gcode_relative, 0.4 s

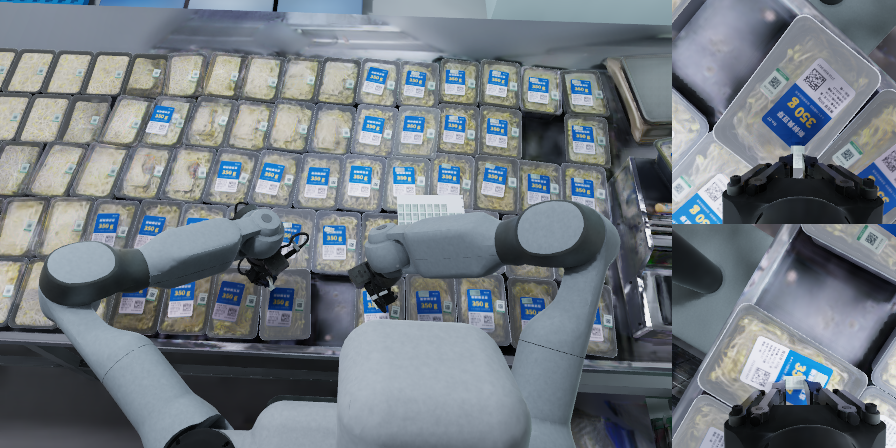R 406 -43 79, 0 1 -100, 85 53 0, 23. L 441 221 75, 0 1 -100, -67 74 0, 12. Camera -43 35 1319, 47 2 -88, 5 -100 0

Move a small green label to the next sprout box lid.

T1 G91 G1 X0.2 Y-0.2 Z-6.4 A0.0 B0.0 C0.0 S15.7
T2 G91 G1 X-0.4 Y0.8 Z-7.5 A0.0 B0.0 C0.0 S5.1
